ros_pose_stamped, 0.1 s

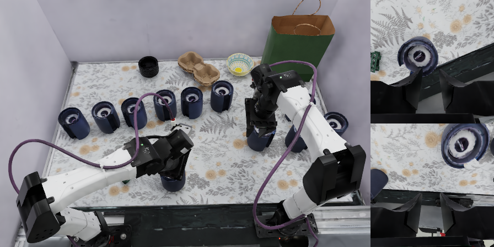R 260 -220 187, 17 10 -98, -6 -99 -11, 35. L 161 42 150, 40 -27 -87, -42 -90 9, 34. Camera -178 11 952, 54 -1 -84, -6 -100 -3
right_pose: {position: {x: 0.2600, y: -0.2198, z: 0.1875}, orientation: {x: -0.994, y: 0.037, z: -0.085, w: 0.053}}
right_gripper: {position: 0.0349}
left_pose: {position: {x: 0.1607, y: 0.0421, z: 0.1505}, orientation: {x: 0.947, y: -0.200, z: 0.231, w: 0.095}}
left_gripper: {position: 0.0338}

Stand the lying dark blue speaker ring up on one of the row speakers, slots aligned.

right_pose: {position: {x: 0.2667, y: -0.2506, z: 0.1824}, orientation: {x: -0.992, y: 0.078, z: -0.078, w: 0.058}}
right_gripper: {position: 0.0350}
left_pose: {position: {x: 0.1669, y: 0.0314, z: 0.1460}, orientation: {x: 0.938, y: -0.198, z: 0.263, w: 0.107}}
left_gripper: {position: 0.0344}
